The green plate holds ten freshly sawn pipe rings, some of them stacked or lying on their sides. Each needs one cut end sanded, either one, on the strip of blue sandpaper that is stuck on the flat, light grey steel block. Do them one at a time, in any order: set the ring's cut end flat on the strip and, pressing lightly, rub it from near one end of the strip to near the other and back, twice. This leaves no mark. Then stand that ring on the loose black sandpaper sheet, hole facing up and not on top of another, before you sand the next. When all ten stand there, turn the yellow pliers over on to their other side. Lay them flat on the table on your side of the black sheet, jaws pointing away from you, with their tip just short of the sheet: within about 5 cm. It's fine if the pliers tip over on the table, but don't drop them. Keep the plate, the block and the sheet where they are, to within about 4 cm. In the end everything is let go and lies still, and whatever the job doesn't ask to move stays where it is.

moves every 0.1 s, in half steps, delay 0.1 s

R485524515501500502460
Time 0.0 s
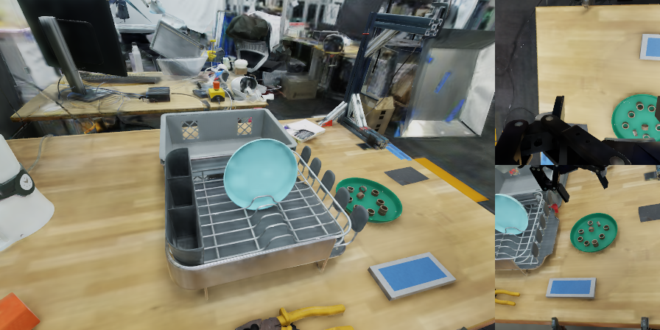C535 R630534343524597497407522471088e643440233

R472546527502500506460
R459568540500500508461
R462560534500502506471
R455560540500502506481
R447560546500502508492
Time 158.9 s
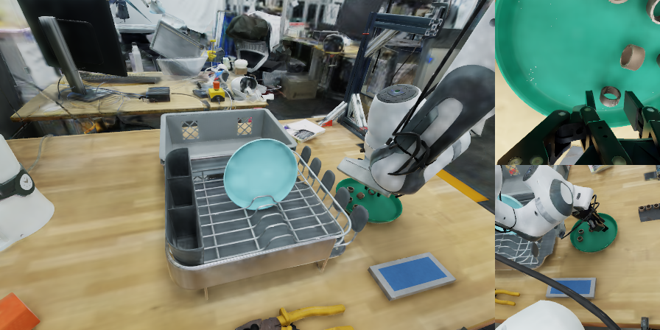C535 R602618388530592524436501577035e588475294

R496506501
R497502503
R497500503
hold
hold
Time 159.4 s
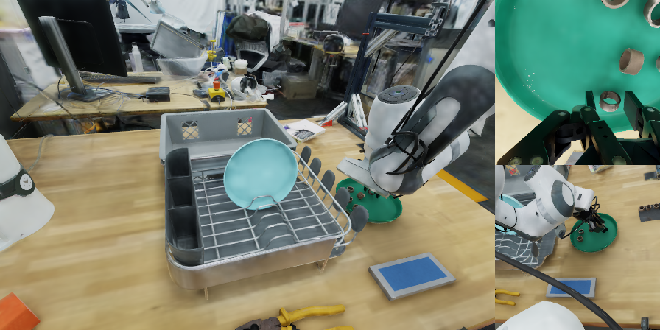C535 R601619388529593524438499578035e589475295

hold
hold
R502500499499500498465
R502500499500500500465
R502500499500500500468
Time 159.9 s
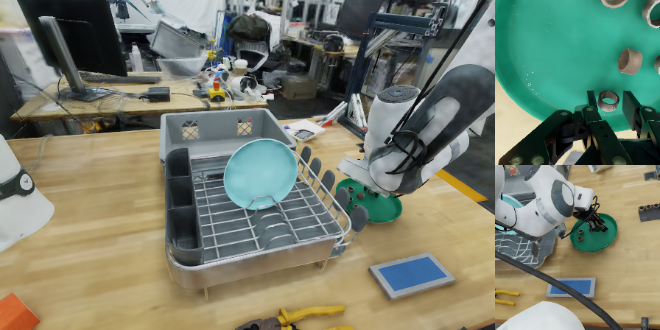C535 R601619388529593524437500577026e589475295

R502500499500502500479
R502500499500502500481
R502500499500500500481
R502500499499500498481
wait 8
R500472500
R500444500
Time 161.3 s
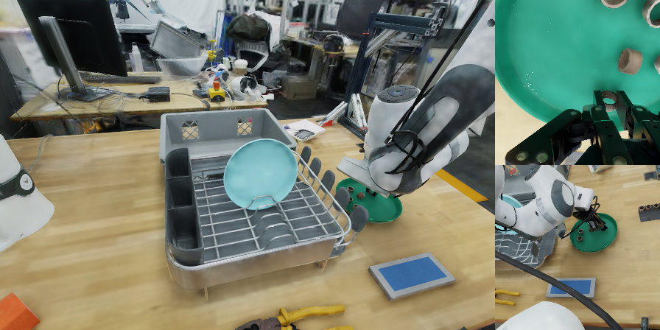C535 R601619388529593524437500578019e589474294

R501432481491488498490
R499426459481474497490
R501436431470464498490
R507446413466460499490
R508456402465458502490
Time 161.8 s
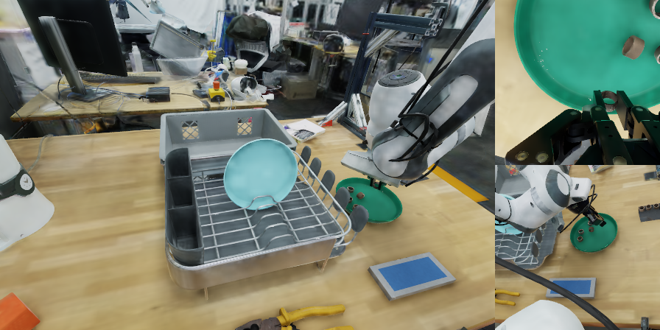C535 R602611386531593520429509569019e591470292

R508466396464456504490
R504472395462456506490
R504474395463456508490
R503476399465454510490
R503476399465454510490
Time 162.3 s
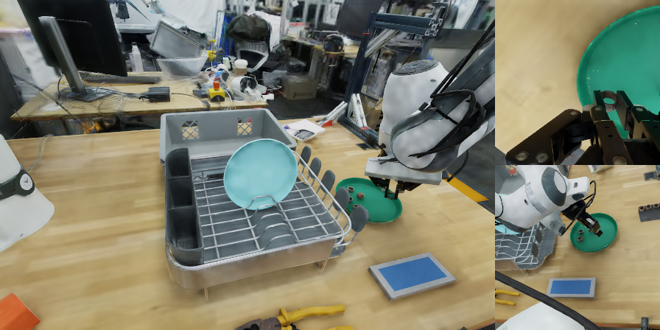C535 R604608371530595507414524544019e600461289

R503478399466454512490
R503478399466454512490
R503480401468454513490
R504480403468454513490
R504482405469454515490
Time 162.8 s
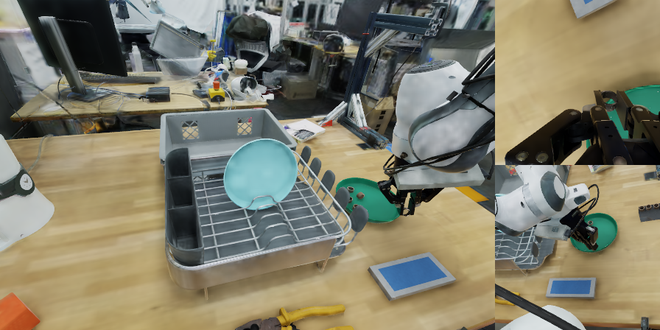C535 R606608355527596494405528513019e607455287

R504484405469454515490
R504486405469454517490
R504488405470456519490
R503492406471456521490
R503494408471458521490
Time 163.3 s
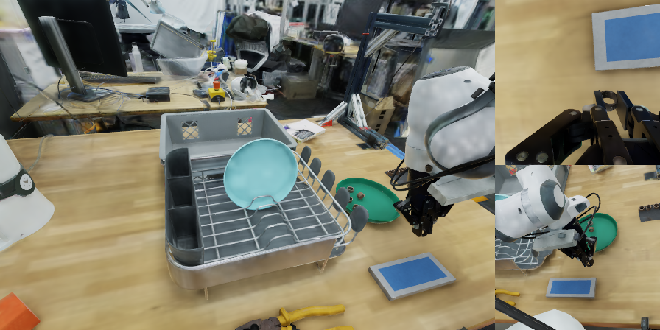C535 R608609339525595480405520476019e613452286

R499492432480470516490
R500496440482474516490
R497498447482476518490
R497502447482478518490
R499498459487484514490
